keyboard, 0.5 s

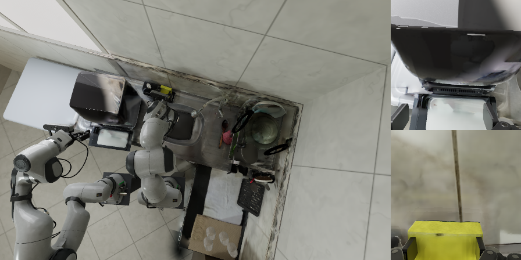R -220 1217 489, 22 48 85, 95 8 -29, 68. L -652 961 141, 3 86 51, 100 2 -10, 89. Camera 1514, 0 99 15, 100 0 0

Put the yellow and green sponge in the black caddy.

R> x41
